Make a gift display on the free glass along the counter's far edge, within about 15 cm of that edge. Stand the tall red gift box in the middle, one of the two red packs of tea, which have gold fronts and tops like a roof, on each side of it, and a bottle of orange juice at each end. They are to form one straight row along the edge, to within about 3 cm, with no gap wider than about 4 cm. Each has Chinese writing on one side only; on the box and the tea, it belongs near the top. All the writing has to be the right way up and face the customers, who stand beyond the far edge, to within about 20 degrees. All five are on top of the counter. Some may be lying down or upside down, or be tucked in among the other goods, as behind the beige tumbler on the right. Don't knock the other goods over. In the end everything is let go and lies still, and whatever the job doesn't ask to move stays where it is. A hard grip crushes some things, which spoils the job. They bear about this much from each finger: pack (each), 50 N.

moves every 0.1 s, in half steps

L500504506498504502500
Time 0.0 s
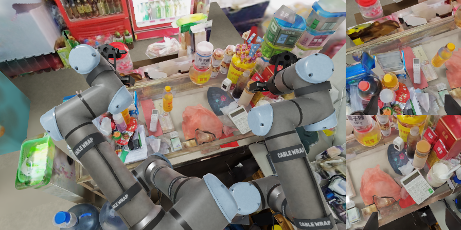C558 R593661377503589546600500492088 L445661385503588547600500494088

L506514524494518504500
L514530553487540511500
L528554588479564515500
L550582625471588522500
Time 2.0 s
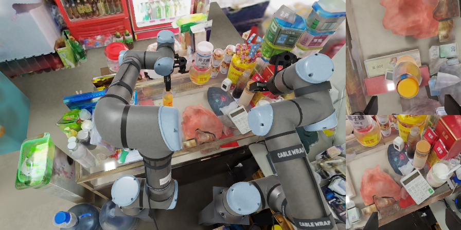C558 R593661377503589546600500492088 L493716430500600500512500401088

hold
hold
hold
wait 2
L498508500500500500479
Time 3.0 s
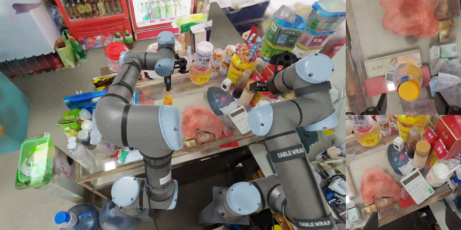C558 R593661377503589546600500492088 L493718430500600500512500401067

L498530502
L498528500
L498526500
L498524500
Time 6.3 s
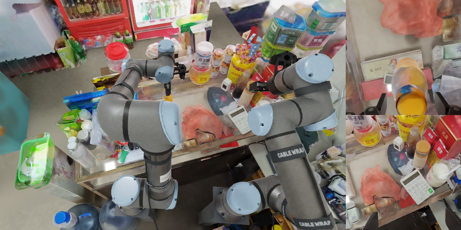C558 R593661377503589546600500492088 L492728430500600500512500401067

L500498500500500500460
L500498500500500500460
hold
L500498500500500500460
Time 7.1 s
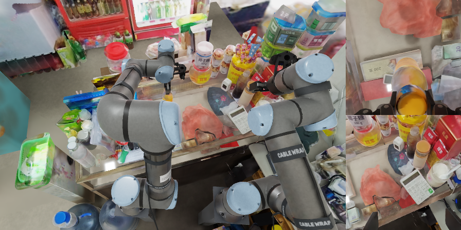C558 R593661377503589546600500492088 L492728430500600499512499401040

hold
hold
hold
hold
L500472498
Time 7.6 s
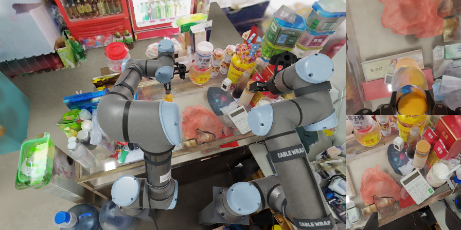C558 R593661377503589546600500492088 L492728431500600500512500401040

L500442498
L500444498
L500452500
L500470500
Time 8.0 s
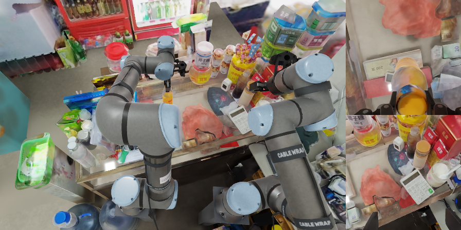C558 R593661377503589546600500492088 L492722430500600500512500401040

L500484500
L500492500
hold
hold
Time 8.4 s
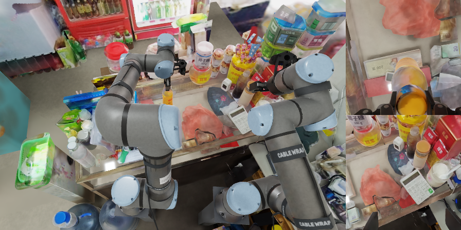C558 R593661377503589546600500492088 L492720430500600500512500401040

L500506502
L500506502
L500506504500498500490
L503502508498496500490
L503498516498490500490
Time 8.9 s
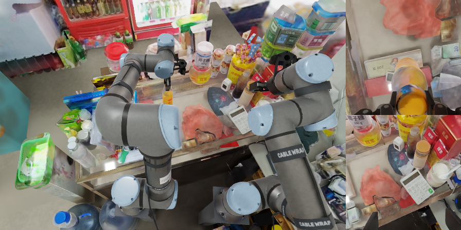C558 R593661377503589546600500492088 L492720431500600500512500401040

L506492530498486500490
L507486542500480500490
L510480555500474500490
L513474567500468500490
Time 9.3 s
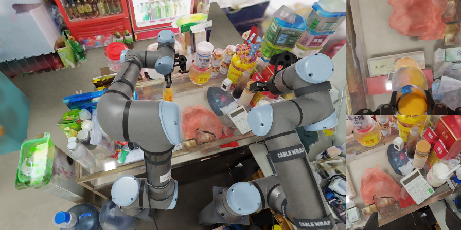C558 R593661377503589546600500492088 L493719434500600500519500402040

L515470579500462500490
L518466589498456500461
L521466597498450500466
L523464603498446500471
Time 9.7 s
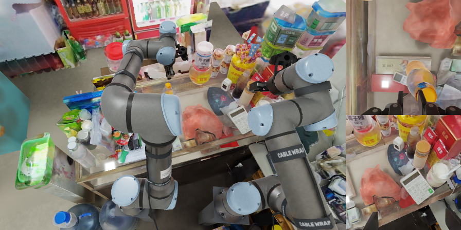C558 R593661377503589546600500492088 L495714446500600500537500407016

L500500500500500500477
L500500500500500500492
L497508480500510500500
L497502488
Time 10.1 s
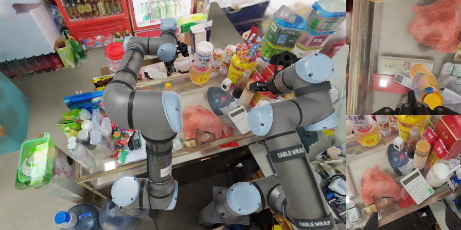C558 R593661377503589546600500492088 L495713448500600500540500408000

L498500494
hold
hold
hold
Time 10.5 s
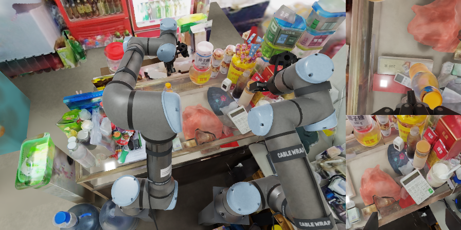C558 R593661377503589546600500492088 L495713448500600500540500408000

L497502488500500500540
L497502478500498500540
L494504472500498500540
L494504470500496500540
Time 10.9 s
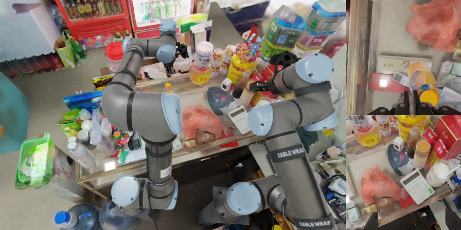C558 R593661377503589546600500492088 L495714446500600500540500408009

L494504470500496500540
L494504474500498500540
L494504476500498500530
L495504478500498500527
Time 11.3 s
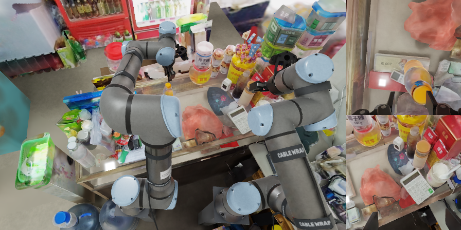C558 R593661377503589546600500492088 L494714443500600500541500409051

L497506480500498500522
L497506482500498500511
L497506484
L497506484
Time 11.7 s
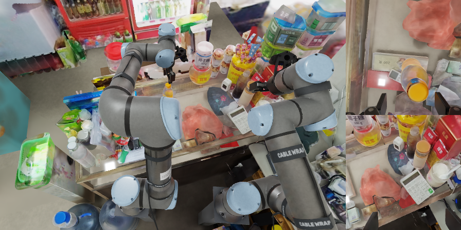C558 R593661377503589546600500492088 L493715440500600500541500409067

L497504486
L497504486
L497504488
L497504490498498500500
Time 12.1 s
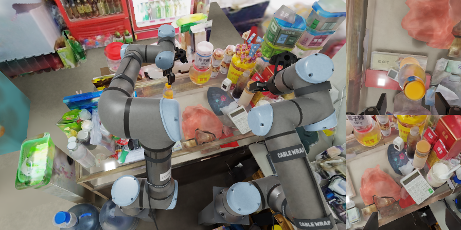C558 R593661377503589546600500492088 L493715439500600500542500409067

L497504490
L497504492
L497504492
L499504492
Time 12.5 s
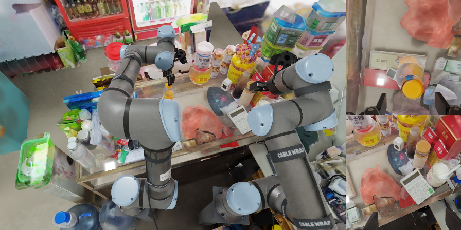C558 R593661377503589546600500492088 L493716438500600500542500409067

L499504492
L499504492
L499504492
L497504492
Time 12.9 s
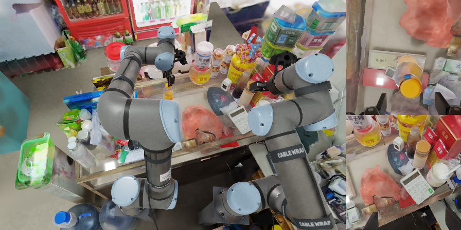C558 R593661377503589546600500492088 L493716437500600500542500409067

L497504492
L497504492
L498502494
hold
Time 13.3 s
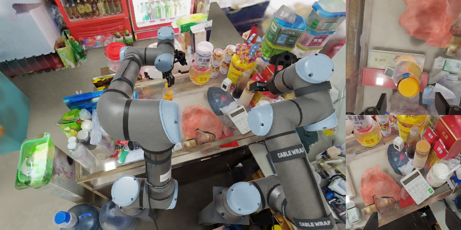C558 R593661377503589546600500492088 L492716436500600500542500409067

hold
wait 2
L502508502
L502516502
L502524504
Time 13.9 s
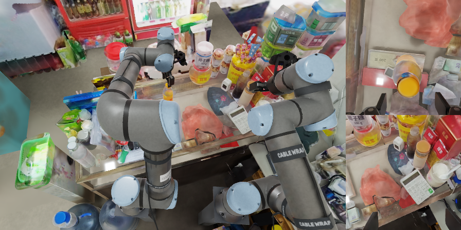C558 R593661377503589546600500492088 L492717436500600500542500409067

L502530502
L502532502
L502532502
L504530504
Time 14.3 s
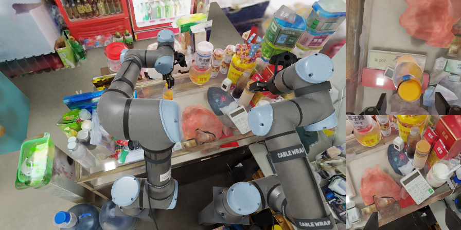C558 R593661377503589546600500492088 L492720436500600500542500409067

L504528504
L504524502
L504522502
L502522500
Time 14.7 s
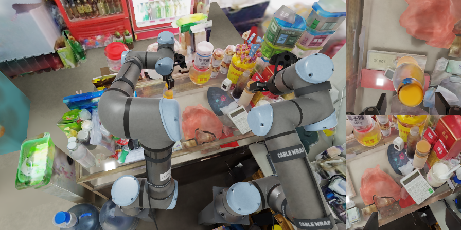C558 R593661377503589546600500492088 L492722436500600500542500409067

L502520500
L502520500
L502518500
L502516500
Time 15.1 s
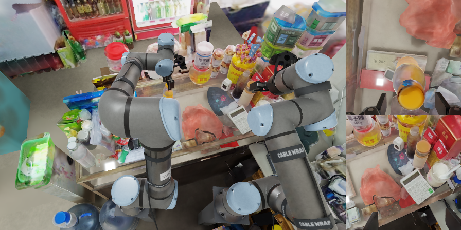C558 R593661377503589546600500492088 L492724436500600500542500409067

L502516500
L502514500
L502514500
L502514500
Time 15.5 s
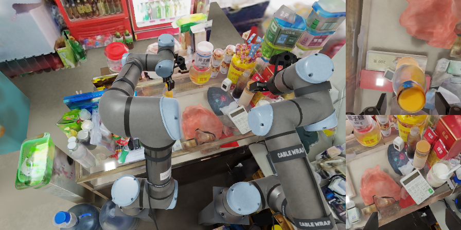C558 R593661377503589546600500492088 L492725436500600500542500409067

L502514500
L502514500
L502514500
L502512500
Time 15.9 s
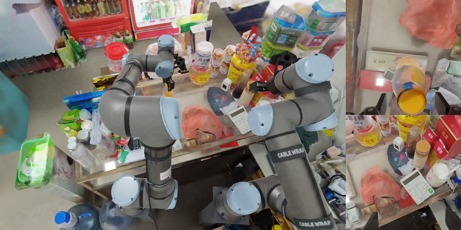C558 R593661377503589546600500492088 L492727436500600500542500409067

L502512500
L502512500
L502512500
L502510500
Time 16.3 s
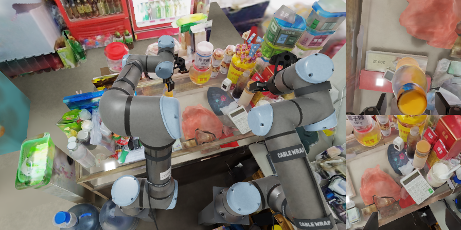C558 R593661377503589546600500492088 L492727436500600500542500409067

L502508500
L502508498
L502506498
L502506498
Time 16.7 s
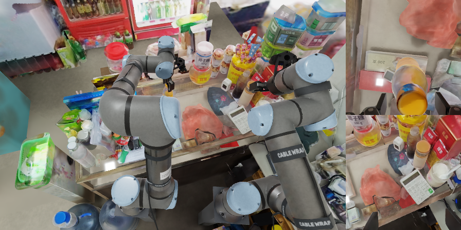C558 R593661377503589546600500492088 L492728436500600500542500409067

L502504500
hold
hold
hold
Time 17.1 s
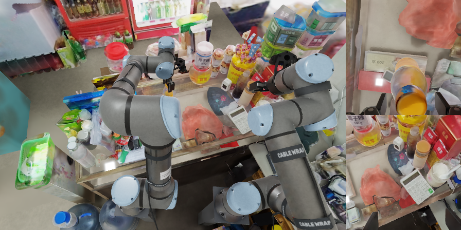C558 R593661377503589546600500492088 L493729436500600499542500409067

hold
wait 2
L500498500502498500460
L500498500500498500460
L500498500500498500460
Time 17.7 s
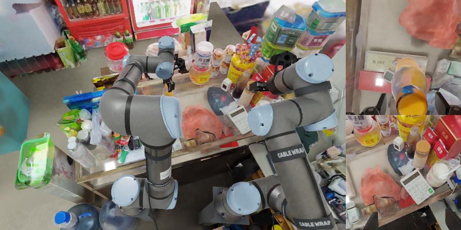C558 R593661377503589546600500492088 L493729436500600500543500410063

hold
L500498498500500500460
L500498500500500500460
L500498500500500500460
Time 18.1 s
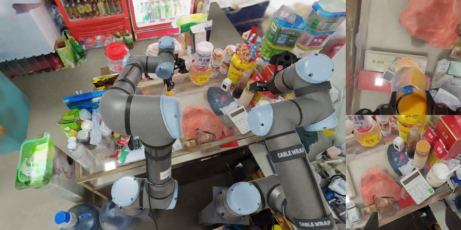C558 R593661377503589546600500492088 L493729436500600499543500410041

L500498500500500500460
L500498500500500500460
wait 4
L500470500
L500440500
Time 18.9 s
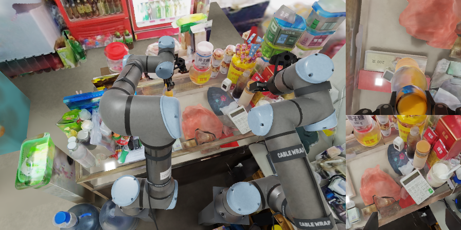C558 R593661377503589546600500492088 L493727436500600499543500410041

L500442500
L500454500
L500472500
L500488500
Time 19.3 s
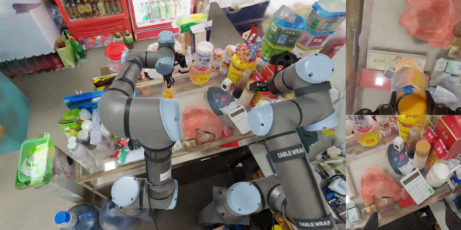C558 R593661377503589546600500492088 L493721436500600499543500410040

L500496500
hold
L500504500
L500506500
L500506500
L500506500
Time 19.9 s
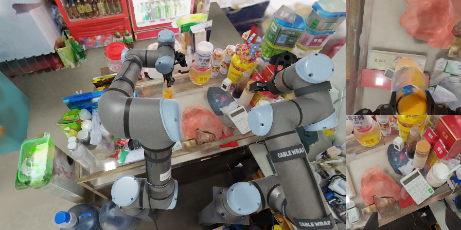C558 R593661377503589546600500492088 L493720437500600500543500410040

L500506502500496500490
L502504506500490500490
L505502510500484500490
L507500516500478500490
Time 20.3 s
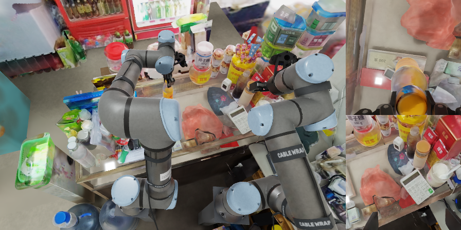C558 R593661377503589546600500492088 L493721437500600500546500411040

L510496523500470500490
L512494529500464500490
L514494533500456500490
L517494537500450500490
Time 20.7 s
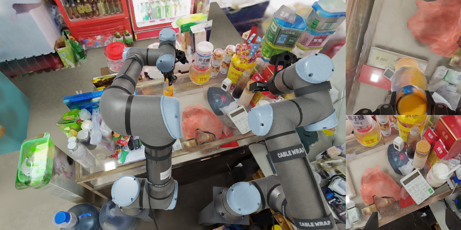C558 R593661377503589546600500492088 L494721440500600500559500419040

L519492541500444500490
L521492543500440500490
L523492547500434500490
L525494548500430500490
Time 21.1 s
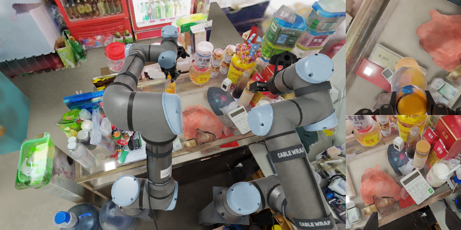C558 R593661377503589546600500492088 L497720445500600500577500436040

L527494550500426500490
L528494552500422500490
L530496554500420500490
L530496556500418500490
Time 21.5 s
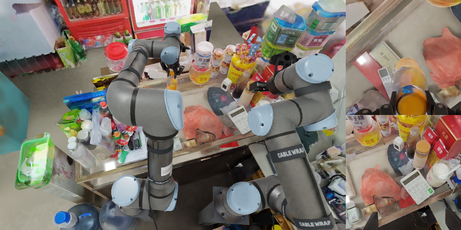C558 R593661377503589546600500492088 L499719450500600500591500460040

L532498556500416500490
L534498556500414500490
L534498556500412500490
L536500554500410500490
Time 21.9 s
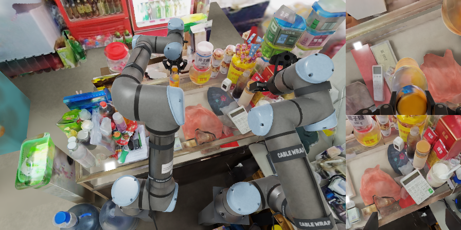C558 R593661377503589546600500492088 L504719458500600500600500499040

L536500554500410500490
L536502552500410500490
L535502550500410500490
L535504548500412500490
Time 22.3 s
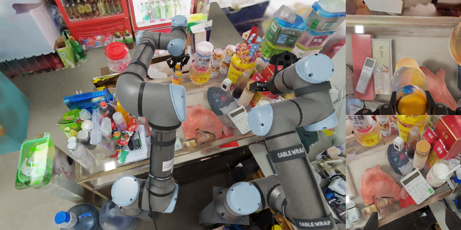C558 R593661377503589546600500492088 L507720463500600500595500531040

L537504548500414500490
L537504546500416500490
L535506544500418500490
L535506540500420500490
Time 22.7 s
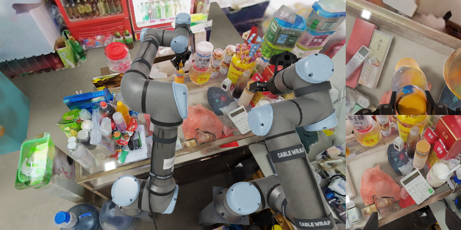C558 R593661377503589546600500492088 L512720470500600500575500566040

L533506538500424500490
L532506534500426500490
L530506532500432500490
L528508528500436500490
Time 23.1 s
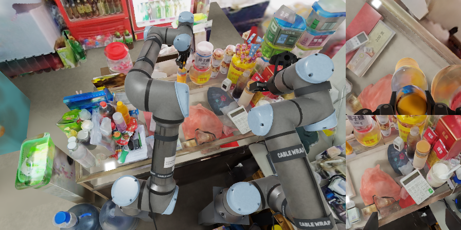C558 R593661377503589546600500492088 L516721474500600500551500586040

L528508526500442500490
L526506522500446500490
L521506521500452498490
L519504517500458498490
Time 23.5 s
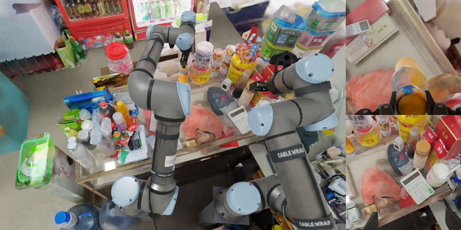C558 R593661377503589546600500492088 L519722477500600500530500595040

L517504515500466498490
L513502511500474500490
L511502507500482500490
L506500506500488500490
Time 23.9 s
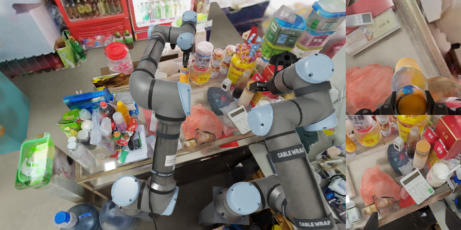C558 R593661377503589546600500492088 L520723478500600500518500598040

L504500502500494500490
hold
hold
hold
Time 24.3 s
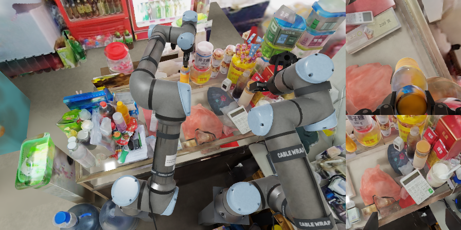C558 R593661377503589546600500492088 L521723479500600500516500599040

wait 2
L500512500
L500524500
L500536500
L500534500
L500530500
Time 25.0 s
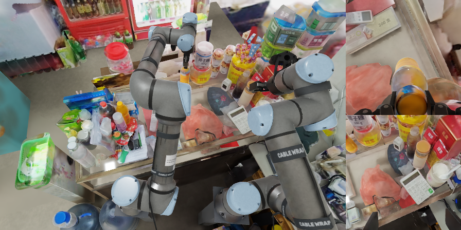C558 R593661377503589546600500492088 L521726479500600500516500599040

L500524500
L500520500
L500516500
L500512498498500500527
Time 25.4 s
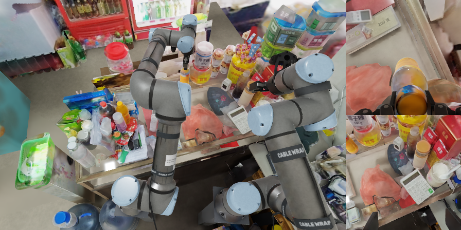C558 R593661377503589546600500492088 L521728479500600500516500599040

L498508498498500500527
L498504498500500500527
L498502498500500500527
L498502500500500500526
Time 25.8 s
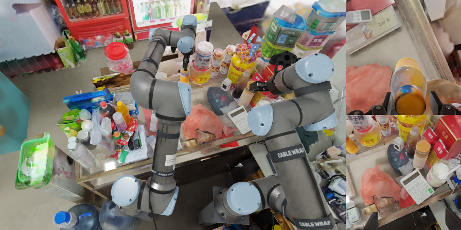C558 R593661377503589546600500492088 L521729479500600500516500599061

L500502500500500500513
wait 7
L500454500
L500410500
L500412500
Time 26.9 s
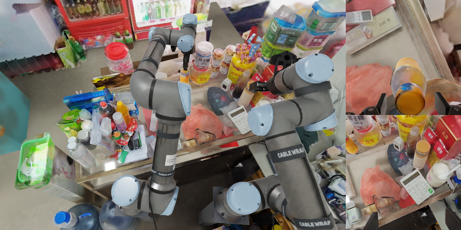C558 R593661377503589546600500492088 L521725479500600499516501599067

L500426500
L500450500
L500472500
L500484500
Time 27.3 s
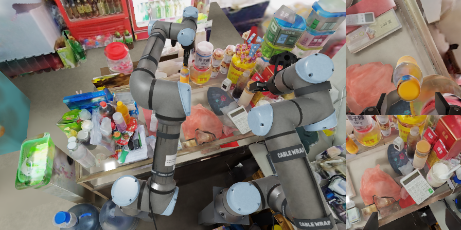C558 R593661377503589546600500492088 L521718479500600500516500599067

L500496500
hold
L500508500
L500510500
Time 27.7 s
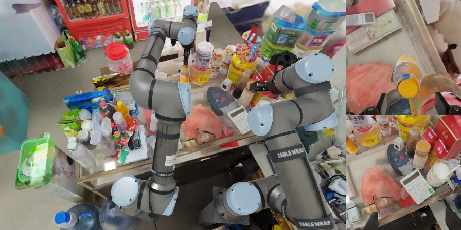C558 R593661377503589546600500492088 L521717479500600500516500599067

L500510500
L500508500
L500504500
hold
